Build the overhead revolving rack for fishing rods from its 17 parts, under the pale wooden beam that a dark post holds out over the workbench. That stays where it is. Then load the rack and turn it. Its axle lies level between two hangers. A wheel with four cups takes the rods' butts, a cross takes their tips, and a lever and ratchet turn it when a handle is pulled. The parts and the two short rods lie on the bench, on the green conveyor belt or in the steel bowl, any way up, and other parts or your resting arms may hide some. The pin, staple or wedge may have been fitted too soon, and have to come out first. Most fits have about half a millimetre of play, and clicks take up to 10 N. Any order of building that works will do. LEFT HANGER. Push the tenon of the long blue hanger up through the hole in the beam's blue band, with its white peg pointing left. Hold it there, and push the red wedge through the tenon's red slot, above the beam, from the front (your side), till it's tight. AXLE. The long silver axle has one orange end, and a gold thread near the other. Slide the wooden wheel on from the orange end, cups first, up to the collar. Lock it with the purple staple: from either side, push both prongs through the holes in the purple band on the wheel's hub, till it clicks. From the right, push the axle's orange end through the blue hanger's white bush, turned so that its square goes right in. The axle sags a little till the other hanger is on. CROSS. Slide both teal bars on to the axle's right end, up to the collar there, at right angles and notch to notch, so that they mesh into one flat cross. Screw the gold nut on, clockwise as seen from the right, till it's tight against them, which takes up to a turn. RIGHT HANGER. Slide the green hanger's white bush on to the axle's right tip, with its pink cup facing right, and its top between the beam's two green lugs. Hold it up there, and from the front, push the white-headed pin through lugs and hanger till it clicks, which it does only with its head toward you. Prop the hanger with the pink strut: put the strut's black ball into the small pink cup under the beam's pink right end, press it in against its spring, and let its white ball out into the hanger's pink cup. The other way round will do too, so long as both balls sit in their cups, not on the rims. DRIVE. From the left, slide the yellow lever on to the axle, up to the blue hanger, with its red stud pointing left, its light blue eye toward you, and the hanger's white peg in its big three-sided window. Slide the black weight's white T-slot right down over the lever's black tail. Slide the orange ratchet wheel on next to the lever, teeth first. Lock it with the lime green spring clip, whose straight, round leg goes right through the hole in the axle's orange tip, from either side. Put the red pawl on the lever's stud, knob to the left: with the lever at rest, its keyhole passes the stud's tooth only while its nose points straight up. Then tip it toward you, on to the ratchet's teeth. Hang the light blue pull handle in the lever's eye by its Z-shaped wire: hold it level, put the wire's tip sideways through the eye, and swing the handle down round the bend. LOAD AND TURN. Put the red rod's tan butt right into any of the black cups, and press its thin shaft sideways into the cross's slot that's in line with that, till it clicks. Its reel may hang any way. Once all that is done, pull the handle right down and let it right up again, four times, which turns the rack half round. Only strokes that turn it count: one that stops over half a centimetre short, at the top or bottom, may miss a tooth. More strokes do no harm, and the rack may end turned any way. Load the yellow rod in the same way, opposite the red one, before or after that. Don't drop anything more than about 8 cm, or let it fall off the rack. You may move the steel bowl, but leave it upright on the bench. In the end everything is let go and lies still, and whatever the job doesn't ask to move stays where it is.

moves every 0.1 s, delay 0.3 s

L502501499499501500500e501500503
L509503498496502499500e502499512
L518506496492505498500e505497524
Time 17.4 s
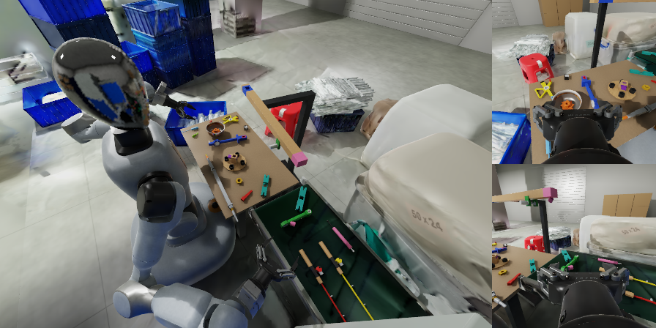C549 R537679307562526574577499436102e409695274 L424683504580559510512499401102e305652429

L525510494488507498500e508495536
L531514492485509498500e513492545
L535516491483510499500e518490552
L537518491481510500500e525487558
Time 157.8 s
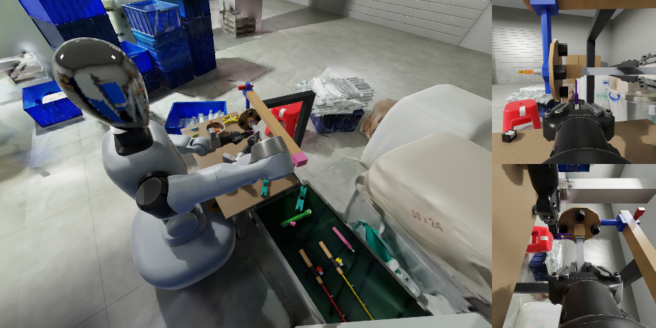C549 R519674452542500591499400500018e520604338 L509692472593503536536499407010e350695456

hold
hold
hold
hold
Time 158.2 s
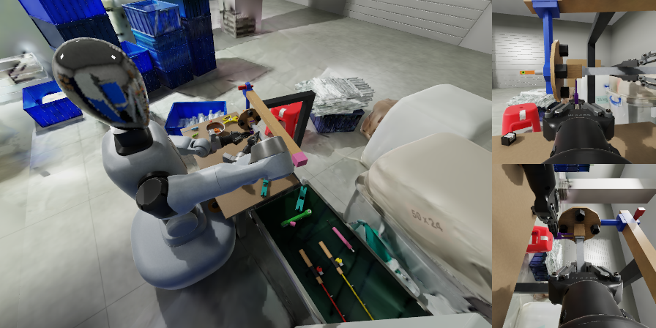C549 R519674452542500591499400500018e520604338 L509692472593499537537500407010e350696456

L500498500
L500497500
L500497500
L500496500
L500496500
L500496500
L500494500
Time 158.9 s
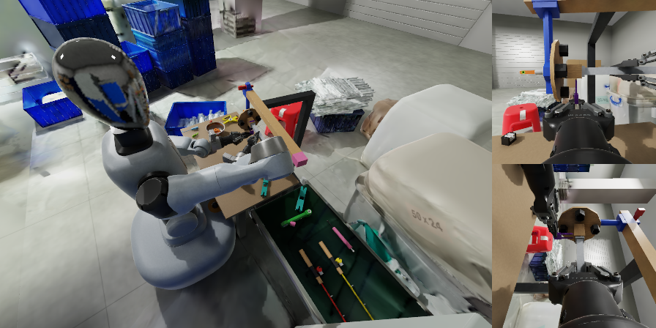C549 R519674452542500591499400500018e520604338 L509692472593498537537500407010e350696456

L500492501
L500491501
L500491500
L500491500
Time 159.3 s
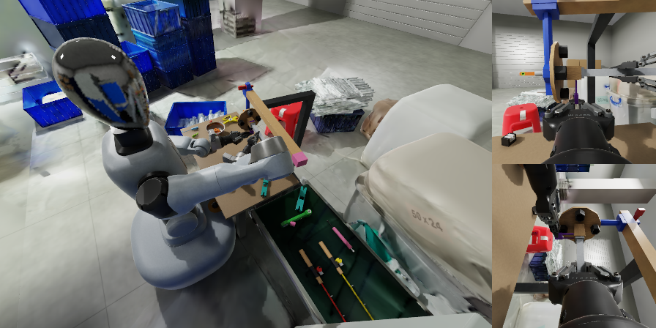C549 R519674452542500591499400500018e520604338 L509691472593499537537500407010e350696456

L500491500
L500491500
L500491500
L500490500
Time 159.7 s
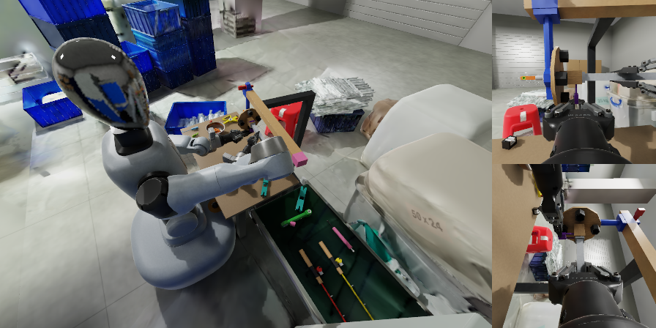C549 R519674452542500591499400500018e520604338 L509688472593498537537500407010e350696456

L500490500
L500488500
L500489500
L500491500
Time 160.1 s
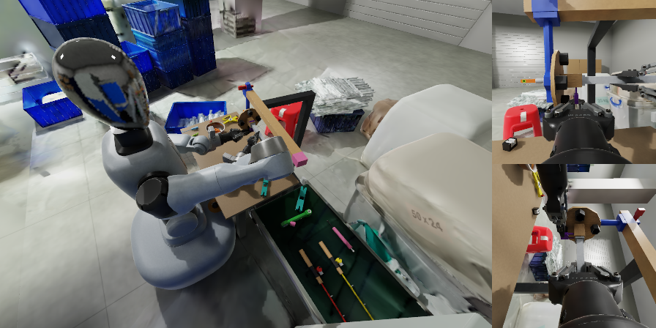C549 R519674452542500591499400500018e520604338 L509686472593499537537500407010e350695457

L500493500
L500493500
L500493500
L500493500
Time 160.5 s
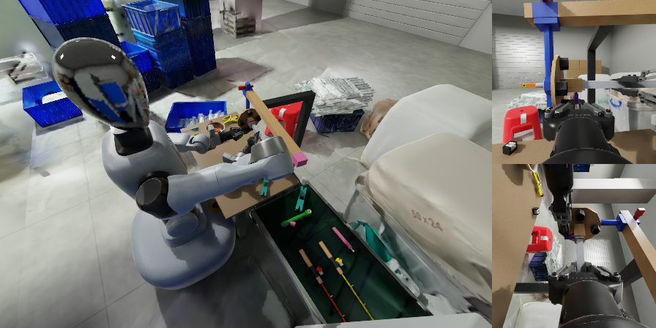C549 R519674452542500591499400500018e520604338 L509683472593499537537500407010e351695457

L500494500
L500494500
L500494500
L500495500
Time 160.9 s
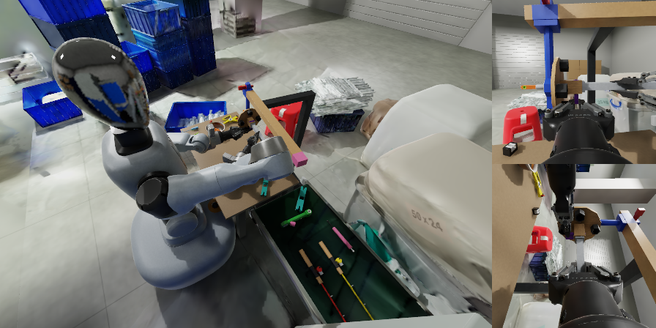C549 R519674452542500591499400500018e520604338 L509682472593499537537500407010e351695457

L500496500
L500496500
L500496500
L500496500
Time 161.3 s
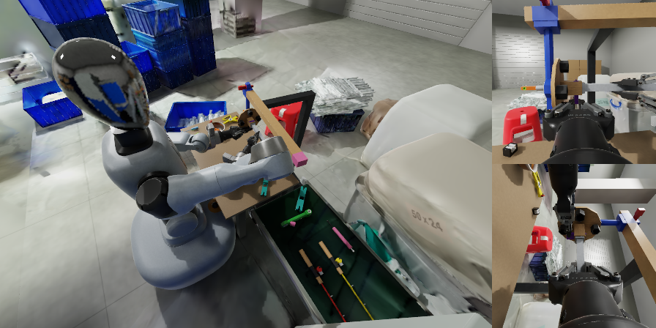C549 R519674452542500591499400500018e520604338 L509682472593499537537500407010e351695458

L500496500
L500496500
L500497500
L500497500500500499514
L500497500500500499506
L500498500
L500505500
L500505500
L500504500
L496505498
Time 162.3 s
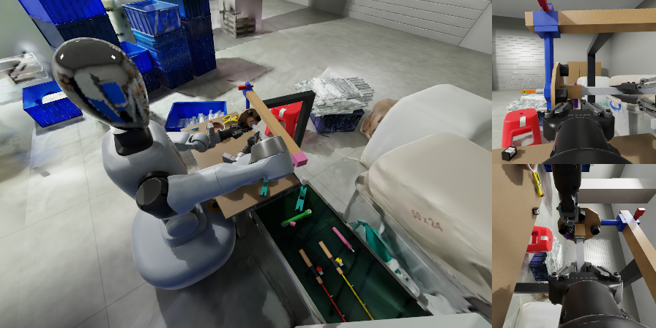C549 R519674452542500591499400500018e520604338 L509679472593497537537500407016e351695458

L492506497
L489505496
L489504496
L488503495500500501525
L486502494500500501525
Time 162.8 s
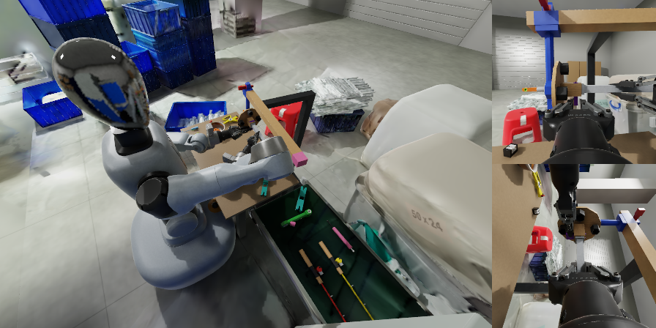C549 R519674452542500591499400500018e520604338 L507681471593498537537499407016e349694457

L485501494500501500517
L486502494500501500505
L486502494
L491501496
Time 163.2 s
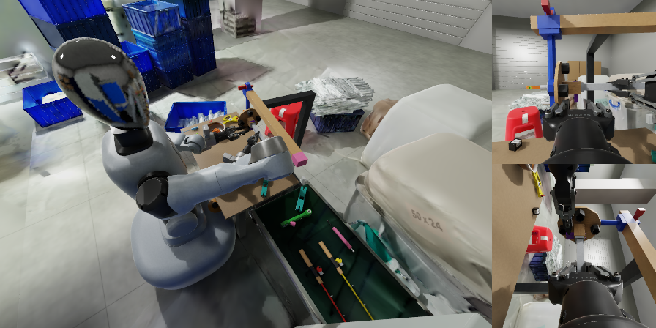C549 R519674452542500591499400500018e520604338 L502681469593498537537500407037e344691457

L491501496
L488501496
L487502494
L488502495
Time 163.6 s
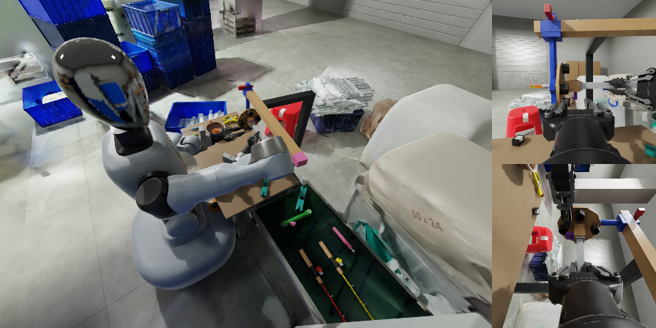C549 R519674452542500591499400500018e520604338 L498681468593498536536500407040e339687457

L489502495
L490501496
L493501497
L494501497
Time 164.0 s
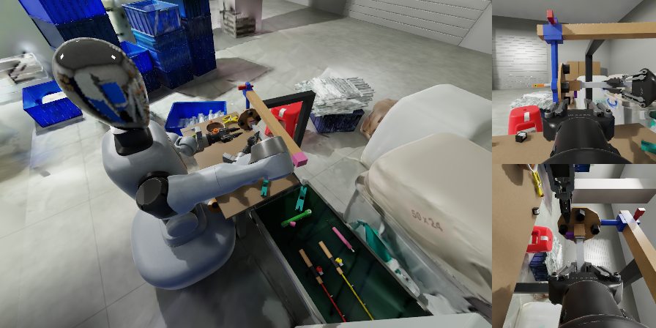C549 R519674452542500591499400500018e520604338 L493681466593498536536500407040e335684457

L493501497
L493502497
L494501498
L494501498
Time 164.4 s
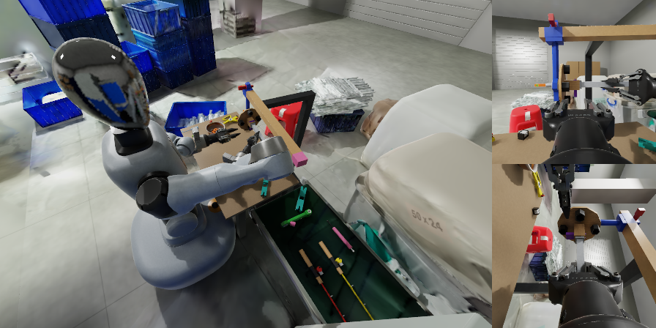C549 R519674452542500591499400500018e520604338 L490681465593498536536500407040e332681456

L495501498
L495502498
L495501498
L495501498
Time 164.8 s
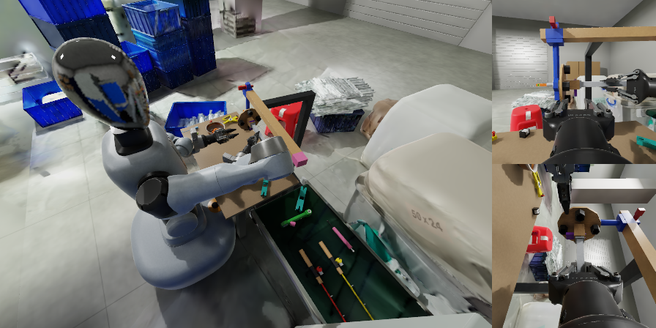C549 R519674452542500591499400500018e520604338 L488682464593498536536500407040e330679456

L495501498
L495501498
L495501498
L495501498
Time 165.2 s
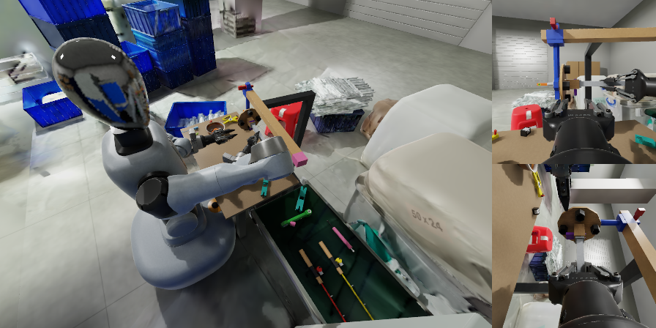C549 R519674452542500591499400500018e520604338 L486682463593498536536500407040e329677456

L495501498
L496501498
L498501499
hold
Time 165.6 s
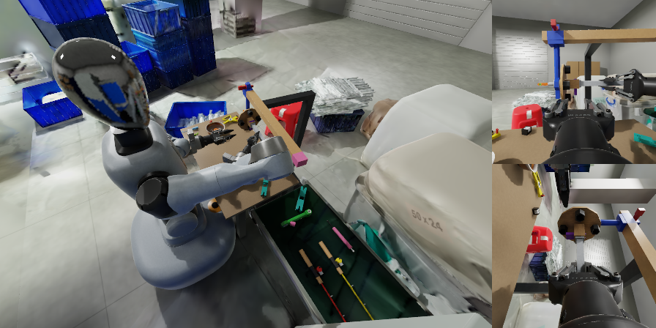C549 R519674452542500591499400500018e520604338 L484682462593498536536500407040e327675456

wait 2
R500501500
R500502500501500501490
R499502500
R499503500502500501490
hold
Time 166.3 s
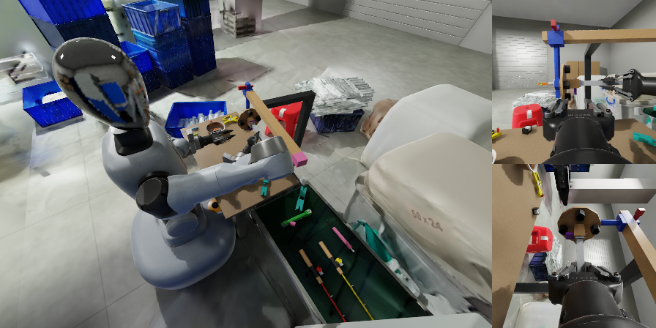C549 R519674452542500591499400500018e520604338 L484682462593498536536500407040e327674456

hold
hold
hold
R500500500500500500518
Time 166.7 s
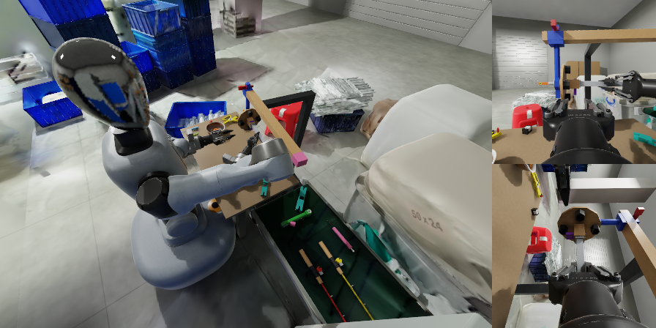C549 R519675452542498591500400498018e521606338 L484682462593498536536500407040e327674456

R500500500500500500518
R500500500500500500516
R503503498500500500505
R503503498
R503502498
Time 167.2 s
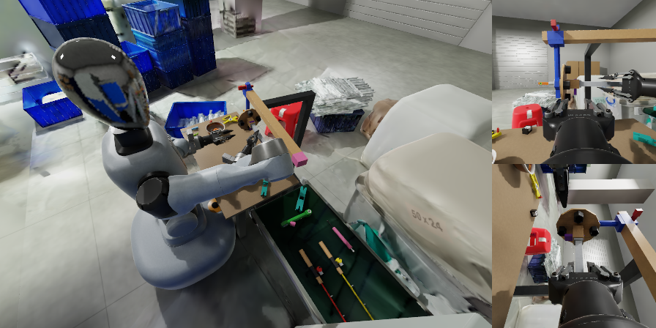C549 R518674453541497591500400497032e521606339 L484682462593498536536500407040e326674456

hold
R499501495
R497501491
R495501489
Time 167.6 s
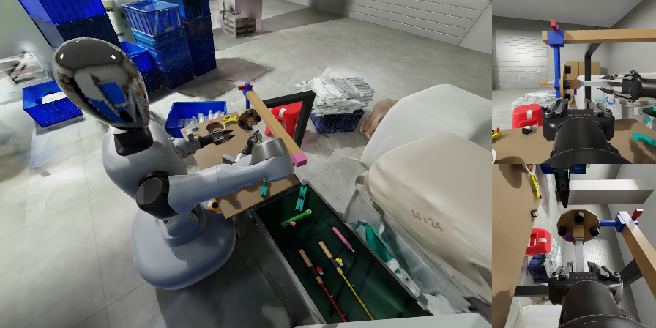C549 R518674452541497591500400497035e521606338 L484682462593498536536500407040e326674456

R495501489
R493501486499500500511
R493501484499500500511
R493500485500500501507
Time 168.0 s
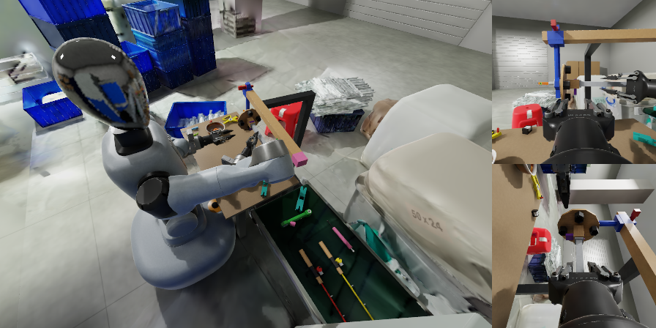C549 R517674449541497591500400497035e521606337 L484682462593498536536500407040e326674456

R495500487
R495500490
R496500492
R496500493
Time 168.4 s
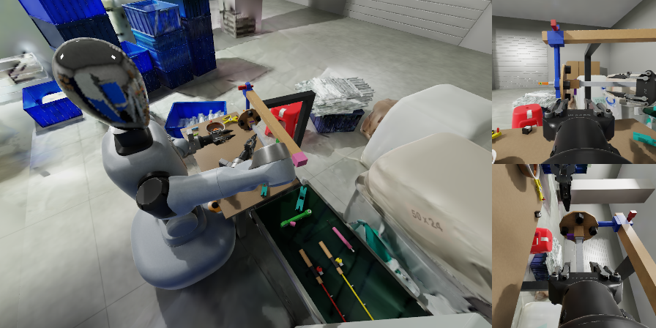C549 R514675444541498591501400498045e522606334 L484682462593498536536500407040e326674456

R497500494e502504492
R497500494e502505492
R498501494
R497500495
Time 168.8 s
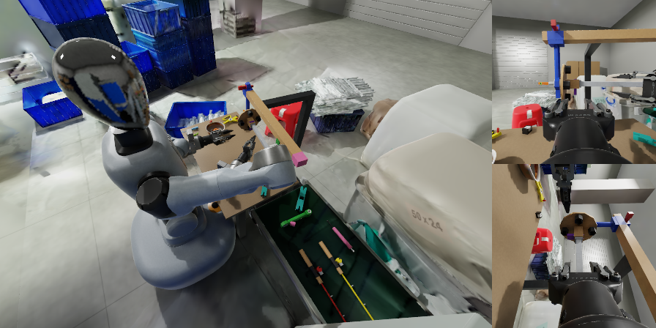C549 R513675441541498591500400498045e522607332 L484682462593498536536500407040e326674456

R498500497
hold
hold
hold
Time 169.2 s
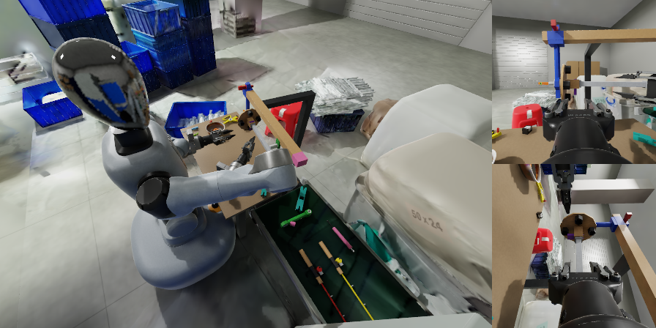C549 R512675439541498591501400498045e522607330 L484682462593498536536500407040e326674456

R498512493498500507500
R498524486495500514500
R500529482492502517500
R504525483492503517500
R505521483493504517500
R509518482493506517500
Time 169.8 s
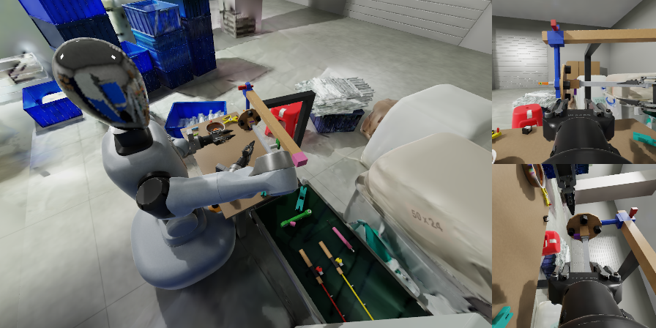C549 R511682435541508591514401503045e522607327 L484682462593498536536500407040e326674456

R508515482493507517500
R508512482494507516500e493483482
R507510483495507516500e493484481
R508511482494508515500
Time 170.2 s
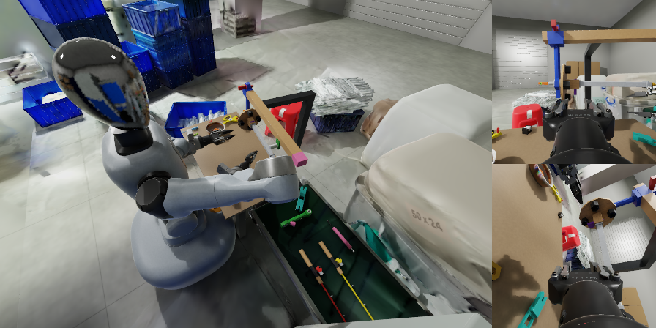C549 R514692428543530585539409512045e521602319 L484682462593498536536500407040e326674456

R508510482494509515500
R507509484495508516500
R507508484495508515500
R509508484495509515500
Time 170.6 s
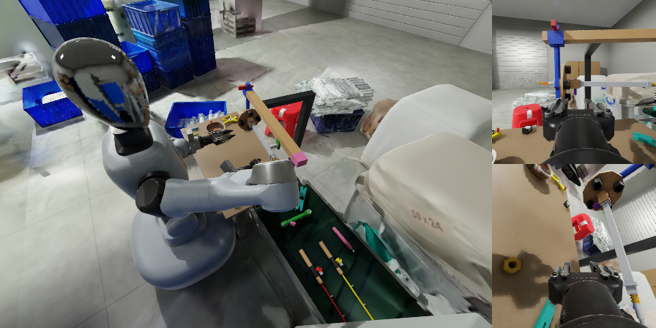C549 R517699419543548576561422515045e518597310 L484682462593498536536500407040e326674456

R509508485495509515500
R510508485494509514500
R510508485494510514500
R510508486495510514500
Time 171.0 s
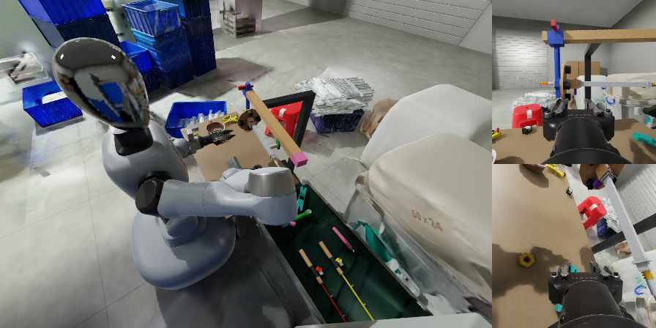C549 R518705411538565566580441513045e515594302 L484682462593498536536500407040e326674456

R510507486495510514500
R510508486494510514500
R510507487495510514500
R510506489495510513500
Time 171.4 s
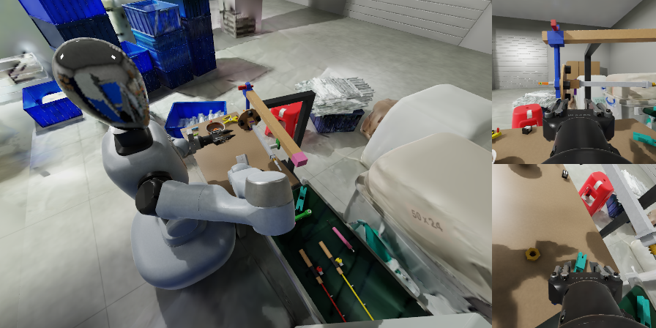C549 R520711404530579554592462505045e513592297 L484682462593498536536500407040e326674456

R509502493497507507500e497489507
R508501496498505506500e496486511
R505503492496505508500
R508502493497506506500
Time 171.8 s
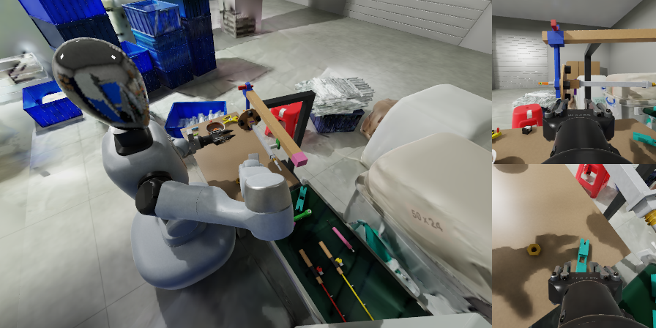C549 R522715398520588544598481494045e512591295 L484682462593498536536500407040e326674456

R506501496498505505500
R503502496498504505500e497487512
R504501496498504505500e496484515
R506500494497504505500
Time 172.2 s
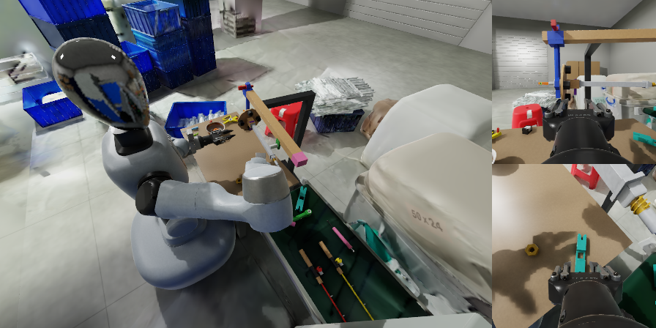C549 R524716395514591538599490487045e511587297 L484682462593498536536500407040e326674456

R507500495498504505500
R505500497499503503500
R503500499e497489511
Re497489511
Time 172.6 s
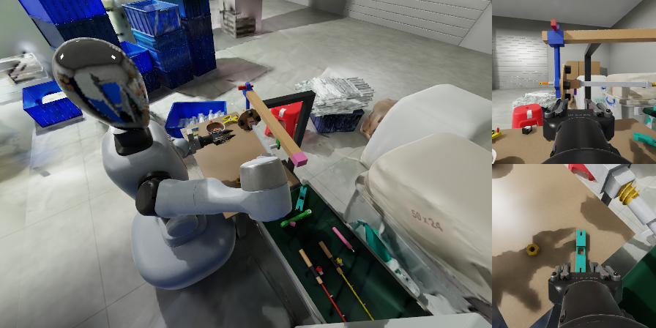C549 R524717393508593535598498482045e510584301 L484682462593498536536500407040e326674456

R502498500
R502498501
R501499501
hold
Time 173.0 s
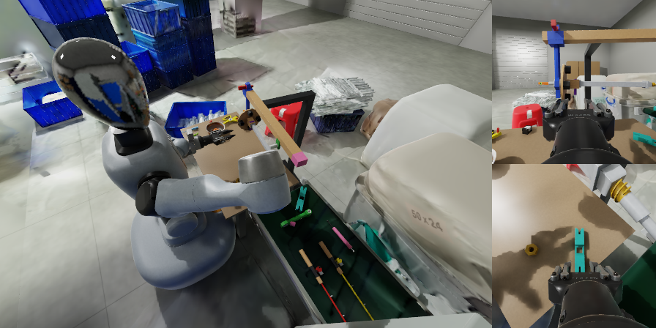C549 R525717392507594534598500480045e509582303 L484682462593498536536500407040e326674456

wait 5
R500507501
R500515503
R500520502
R499520502499499501500e508506519
R499515502e505503517
R500510500
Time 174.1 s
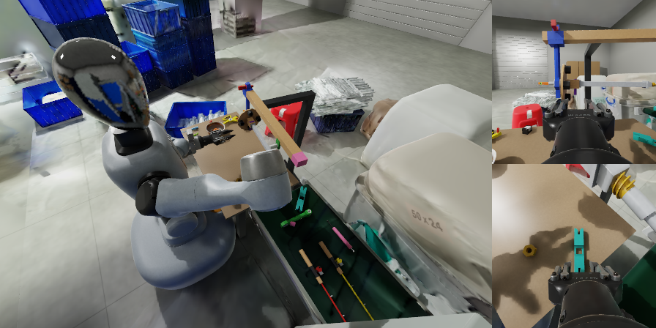C549 R525720393507594534598500480045e511583305 L484682462593498536536500407040e326674456

R500508500
R500507500
R500507500
R501507501
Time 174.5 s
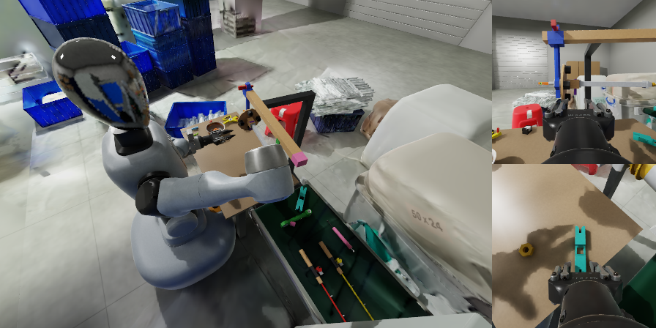C549 R525725394506594534598501481045e512584310 L484682462593498536536500407040e326674456

R501505500
R500502500
R500500500500500499460
R500500500500500499460
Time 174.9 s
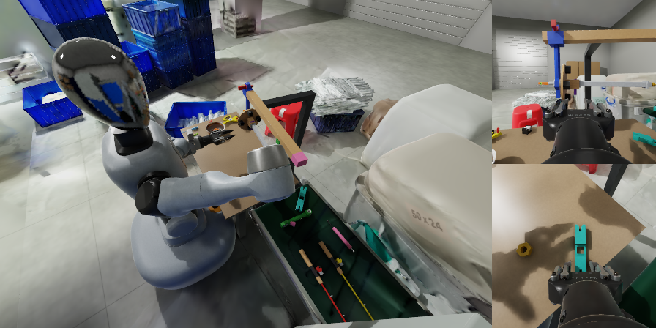C549 R525728394506594534598501480045e514586311 L484682462593498536536500407040e326674456

R499500500500500500466
R499500500500500500472
R499500500500500500472
R499500500500500500472
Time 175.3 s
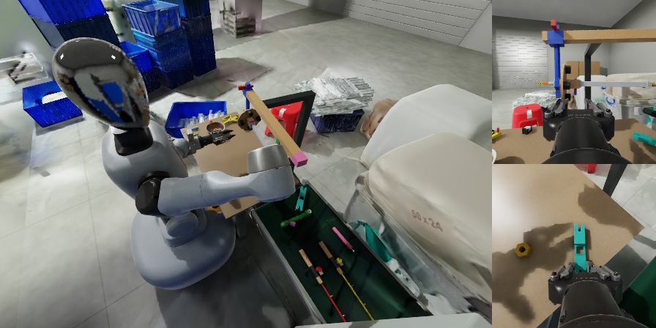C549 R526728394507594534598500480028e514586312 L484682462593498536536500407040e326674456

R500496500
R500491500
R500475497
R499461494
R502472496
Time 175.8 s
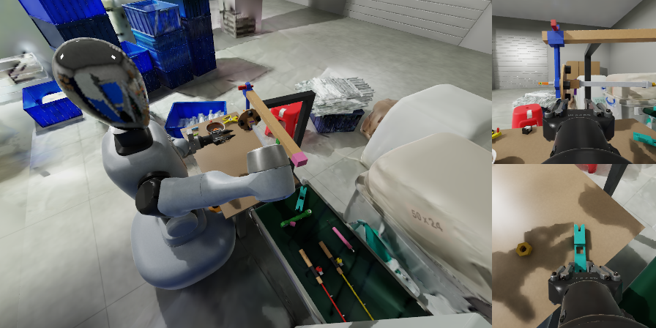C549 R525727394507594533598500480028e513585311 L484682462593498536536500407040e326674456

R502489499e493490498
R500500498e498496503
hold
hold
